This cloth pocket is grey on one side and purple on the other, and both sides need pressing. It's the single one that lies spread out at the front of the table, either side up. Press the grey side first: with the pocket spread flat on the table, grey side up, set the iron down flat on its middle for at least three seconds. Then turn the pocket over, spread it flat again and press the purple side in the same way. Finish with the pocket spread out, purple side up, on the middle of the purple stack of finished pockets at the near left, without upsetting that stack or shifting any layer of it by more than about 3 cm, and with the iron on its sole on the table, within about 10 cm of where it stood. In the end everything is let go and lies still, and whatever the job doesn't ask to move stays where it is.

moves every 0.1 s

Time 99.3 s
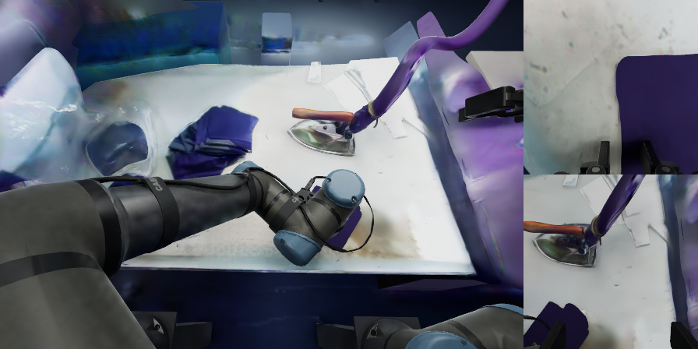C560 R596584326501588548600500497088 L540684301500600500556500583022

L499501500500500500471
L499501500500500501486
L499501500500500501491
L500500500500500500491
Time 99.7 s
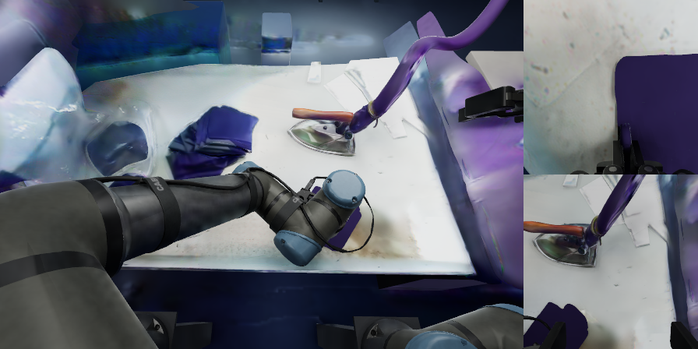C560 R596584326501588548600500497088 L540684301500600500556501583009

L501500501500500500491
L500500500
hold
hold
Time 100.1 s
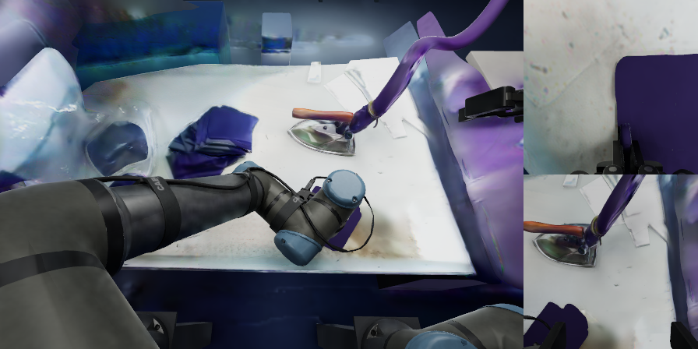C560 R596584326501588548600500497088 L540684301500600499556501583009

L500494500
L500488500
L499483500
L500482500
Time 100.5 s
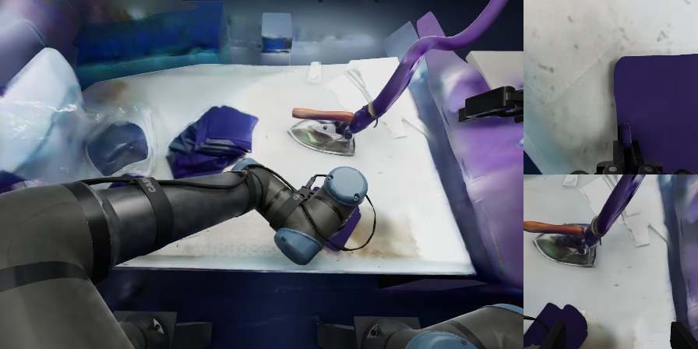C560 R596584326501588548600500497088 L540681300500600499556501583009

L499482500
L499482500
L498483500
L498483501
